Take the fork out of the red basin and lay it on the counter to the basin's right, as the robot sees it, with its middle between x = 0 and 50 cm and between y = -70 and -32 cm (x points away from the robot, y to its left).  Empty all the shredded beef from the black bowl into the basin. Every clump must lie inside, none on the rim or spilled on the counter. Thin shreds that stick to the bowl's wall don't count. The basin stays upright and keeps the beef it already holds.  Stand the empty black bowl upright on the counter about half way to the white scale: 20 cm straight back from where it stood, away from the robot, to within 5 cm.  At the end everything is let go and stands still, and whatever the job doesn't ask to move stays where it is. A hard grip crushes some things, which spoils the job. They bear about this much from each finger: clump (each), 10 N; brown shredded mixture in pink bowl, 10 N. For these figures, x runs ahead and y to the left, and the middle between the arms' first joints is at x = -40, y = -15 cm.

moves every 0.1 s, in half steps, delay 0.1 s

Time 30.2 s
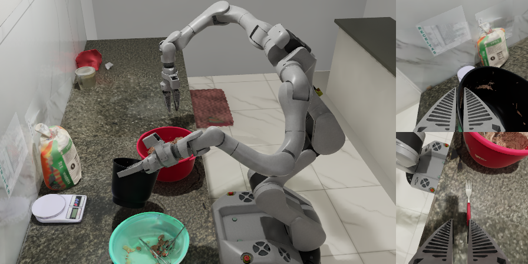C534 R469786721505599487407500463033e538676768 L425759554413548505522530593014e580731539

L492530477525492492490
L491538471531488491490
L495548469535486489490
L496548480537486490490
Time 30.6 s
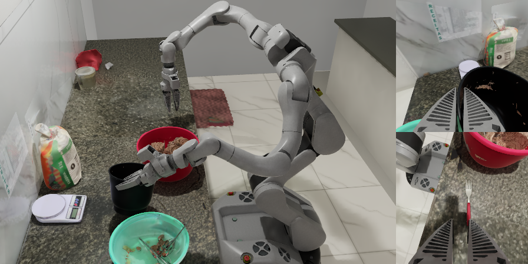C534 R469786721505599487407500463033e538676768 L424767546416553507515511598014e578733541

L499550488535488491490
L500548498531490495490
L500534504520494496490
L497528508512498499490
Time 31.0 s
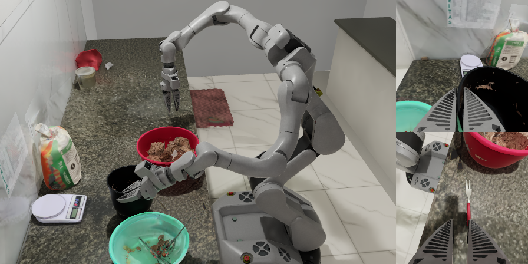C534 R469786721505599487407500463033e538676768 L425778542419557511506490599014e576736544

L497522506510498501490
L497520508508500501490
L497516510508500501490
L495510510506500503490
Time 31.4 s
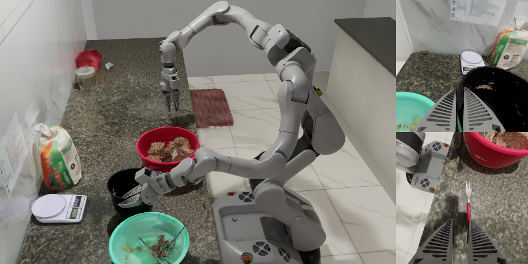C534 R469786721505599487407500463033e538676768 L425784541419558512504484599014e575738545

L495502510
L495500508
L495502506
L495504506
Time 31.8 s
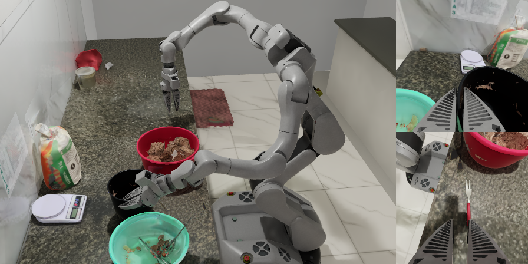C534 R469786721505599487407500463033e538676768 L425786542419557513503483599014e576738546

L495506508
L495506508
L495502508
L497502506
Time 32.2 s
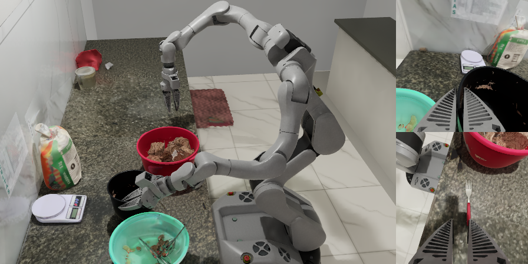C534 R469786721505599487407500463033e538676768 L425787541419557513504483598014e576739546

L499502506
L499502506
L499502506
L499502506
L499502506
L499502506
L500502504
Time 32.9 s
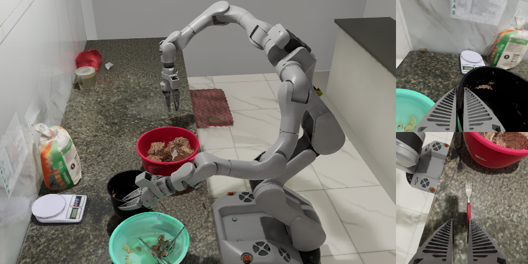C534 R469786721505599487407500463033e538676768 L424787542418556513504483598014e576739546

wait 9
L500502502502500498537
L500502502502500498537
L500500502500500500529
L498496502500500502506
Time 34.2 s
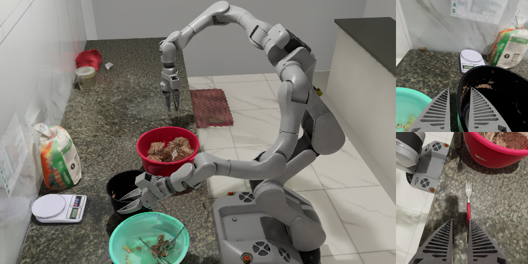C534 R469786721505599487407500463033e538676768 L425788542419557514504482598046e576739546

L498496502
L498494500
L498494498
L498486498
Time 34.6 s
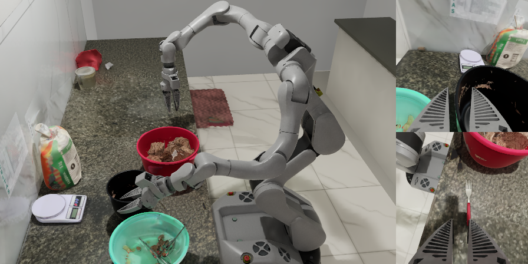C534 R469786721505599487407500463033e538676768 L424788543419557514504482598049e576739546

L500476498
L506452499
L512432497
L529420495
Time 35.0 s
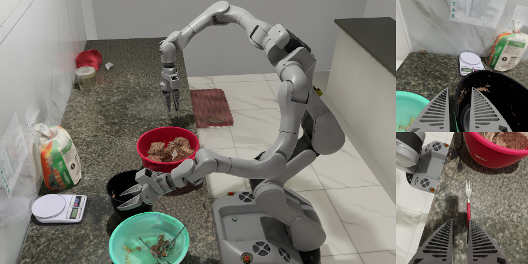C534 R469786721505599487407500463033e538676768 L425782542418556514504482598049e576738545

L545418492
L557432492
L563446494
L549468497e532486479
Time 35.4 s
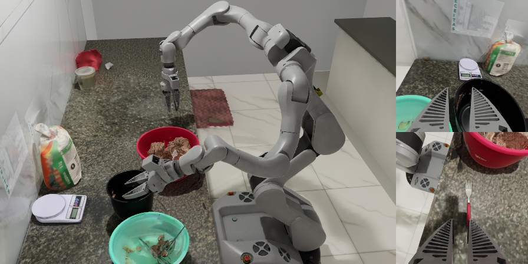C534 R469786721505599487407500463033e538676768 L433765540418555513504482598049e580737543

L532484499e524482478
L517496490
L508502497
L504504500
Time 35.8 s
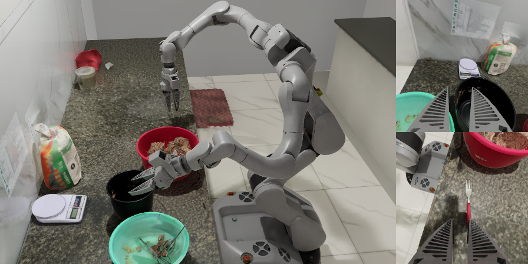C534 R469786721505599487407500463033e538676768 L439761540418556513504482598049e584735540

L504504502
L504502502
L504502502
hold
hold
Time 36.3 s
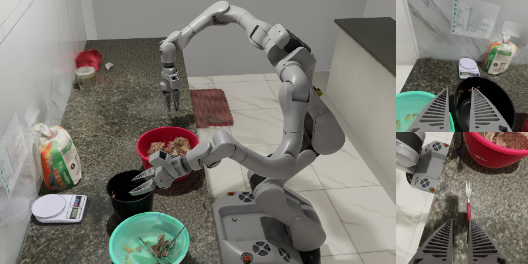C534 R469786721505599487407500463033e538676768 L439761540418556514504482598049e584735540

hold
hold
hold
hold
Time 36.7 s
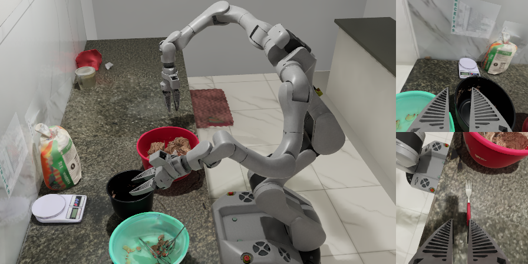C534 R469786721505599487407500463033e538676768 L439762540418556514504482598049e584735540

hold
hold
hold
hold
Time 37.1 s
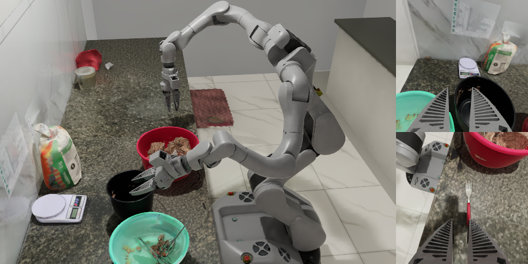C534 R469786721505599487407500463033e538676768 L439762540418556514504482598049e584735540

hold
hold
hold
hold
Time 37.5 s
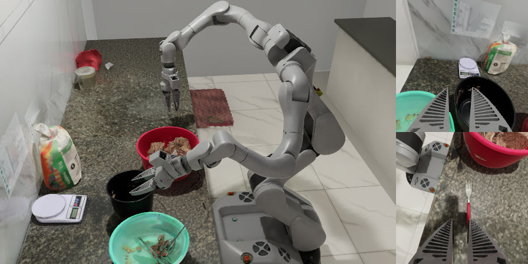C534 R469786721505599487407500463033e538676768 L439762540418556514504482598049e584735540

done
